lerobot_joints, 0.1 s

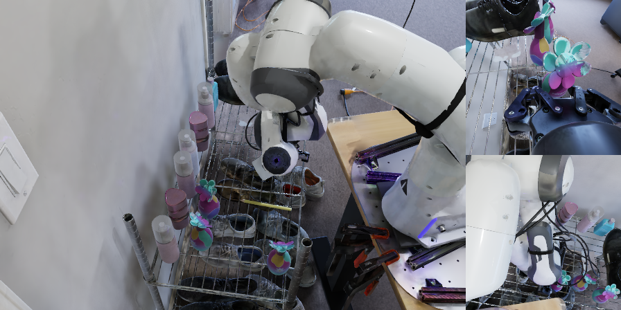R joints -12 66 -26 -122 -109 158 18, 203 -379 -180, -26 -65 -71, -93 36 0, 63. Camera 448 477 856, -5 -64 -77, -100 8 -1
{"j1.pos": -12.4, "j2.pos": 65.8, "j3.pos": -26.2, "j4.pos": -122.2, "j5.pos": -108.7, "j6.pos": 158.1, "j7.pos": 18.3, "grip.pos": 72}

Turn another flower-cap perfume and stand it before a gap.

{"j1.pos": -11.6, "j2.pos": 64.2, "j3.pos": -26.8, "j4.pos": -123.9, "j5.pos": -108.7, "j6.pos": 157.8, "j7.pos": 18.2, "grip.pos": 26}
